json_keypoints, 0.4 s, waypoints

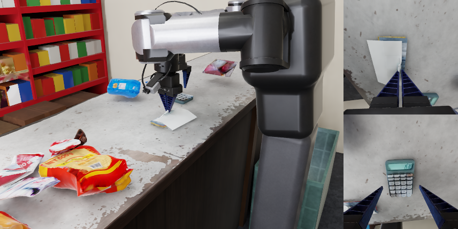R 458 -190 48, 0 0 -100, -15 -99 0, 103. L 377 15 34, 0 0 -100, 100 -10 0, 8. Camera -203 936 470, 48 -79 -39, -85 -52 1
{"right": {"points": [458.0, -190.0, 168.0, 466.8, -129.5, 48.0, 448.4, -250.7, 48.1]}, "left": {"points": [376.4, 15.3, 154.1, 390.6, 13.6, 34.2, 362.9, 16.4, 34.1]}}

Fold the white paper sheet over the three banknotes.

{"right": {"points": [457.8, -189.1, 168.3, 467.2, -128.3, 48.2, 447.6, -250.1, 48.4]}, "left": {"points": [376.5, 14.4, 153.7, 397.6, 12.9, 33.7, 355.6, 17.1, 33.7]}}
